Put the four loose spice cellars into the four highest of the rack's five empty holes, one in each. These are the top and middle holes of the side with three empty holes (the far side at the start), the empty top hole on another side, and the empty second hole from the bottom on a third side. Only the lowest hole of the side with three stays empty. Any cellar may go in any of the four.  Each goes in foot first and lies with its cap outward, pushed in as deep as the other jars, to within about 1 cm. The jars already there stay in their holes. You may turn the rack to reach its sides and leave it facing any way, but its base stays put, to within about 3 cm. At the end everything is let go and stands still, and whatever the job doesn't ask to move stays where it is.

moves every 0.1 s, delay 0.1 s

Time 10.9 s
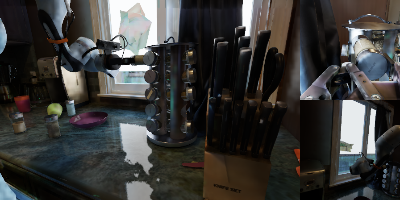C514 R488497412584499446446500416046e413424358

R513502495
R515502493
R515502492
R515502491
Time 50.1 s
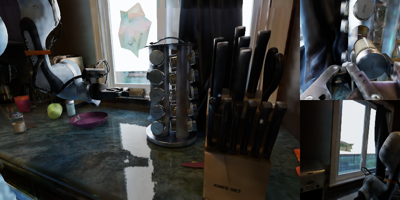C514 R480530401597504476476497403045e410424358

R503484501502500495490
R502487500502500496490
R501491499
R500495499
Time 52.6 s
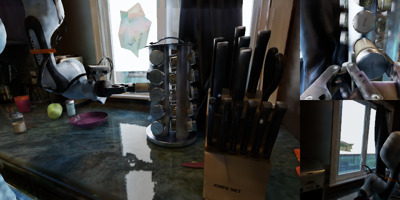C514 R486525400597498475475500403045e412423357

R502505501
R502504501
R502504501
R502503501
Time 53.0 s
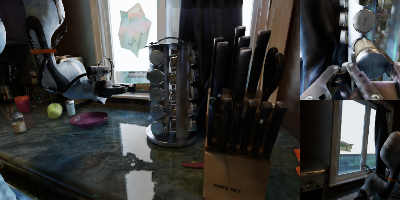C514 R486526400597499475475500403045e412423357

R502502501
hold
hold
hold
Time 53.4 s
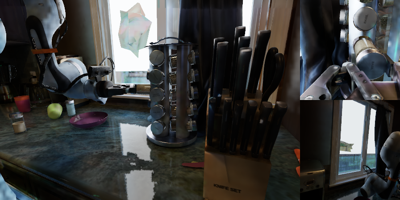C514 R487526400597500475475500403045e412423357

hold
hold
hold
hold
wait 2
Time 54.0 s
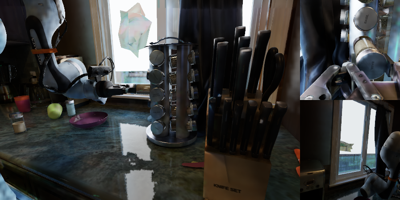C514 R487526400597500475475500403045e412423357

hold
R501500499
R503500499
R505499498
R506499498
R507500498
R507500499
R507500499
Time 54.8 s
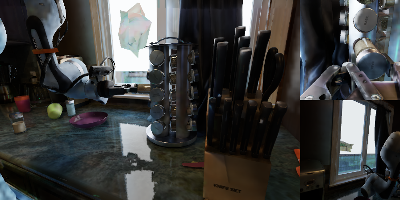C514 R489526400597499475475500403045e412423357

R507500499
R505501499
R504501499
R503501499
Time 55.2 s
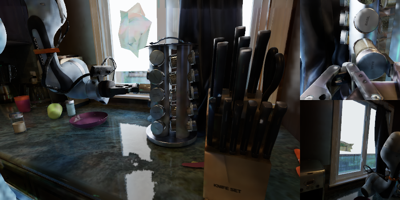C514 R490526399597499475475500403045e413423357

R503501499
R503501499
R502500499
R502500499
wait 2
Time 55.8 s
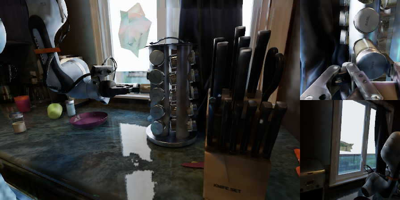C514 R491526399597499475475500403045e413423357

hold
R498501501
hold
hold
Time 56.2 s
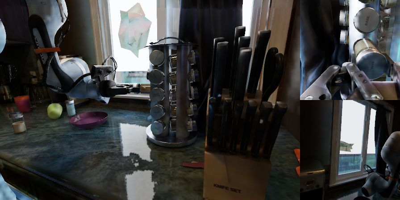C514 R491526399597500475475500403045e413423357

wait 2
R504500499
R509500498
R516500496
R522501494
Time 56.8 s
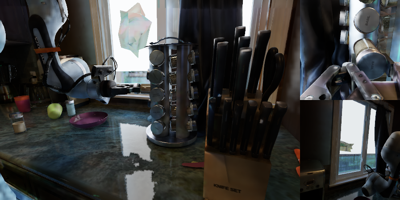C514 R492526399597500475475500403045e414423357

R527501493
R530501492500501499490
R530501492
R529501493
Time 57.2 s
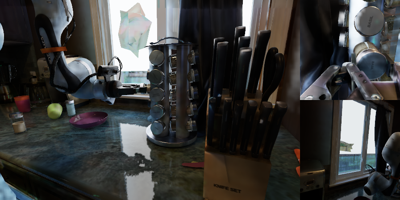C514 R499526397597499474474499403045e416423357

R520501496
R512500498
R505500499
R502500501
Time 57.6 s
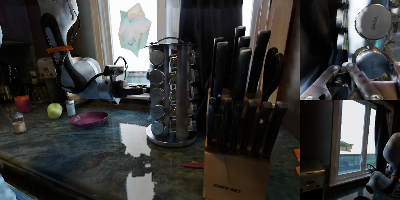C514 R504526395597500474474499403045e419423356

hold
hold
hold
hold
hold
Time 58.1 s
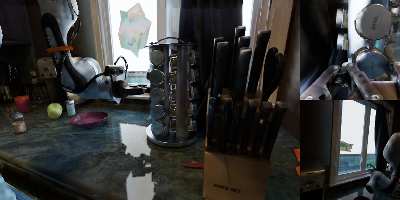C514 R505526395597500474474500403045e419423356

hold
hold
hold
hold
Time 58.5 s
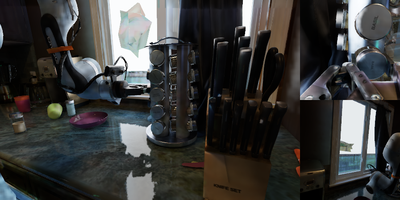C514 R505526395597499474474500403045e418423357

hold
hold
R500500501500500500524
R500500501500500500523
R489500503500500500523
